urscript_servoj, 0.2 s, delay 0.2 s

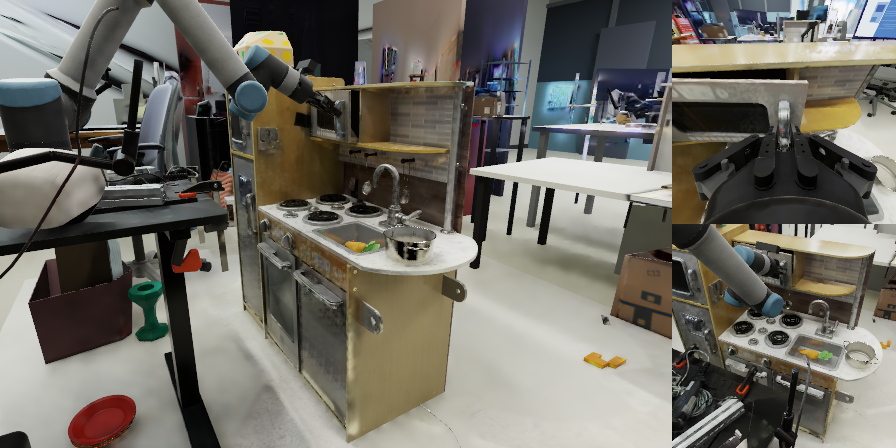R joints -194 -54 108 -203 -80 -6, 758 -10 408, 86 -4 -51, -4 -100 0, 17. Camera 150 -1117 437, 46 84 -30, 87 -48 0
servoj([-3.3933, -0.9500, 1.8931, -3.5469, -1.3909, -0.1029])
rq_move(205)

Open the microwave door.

servoj([-3.3595, -0.9827, 1.9591, -3.5922, -1.4930, -0.0384])
rq_move(254)
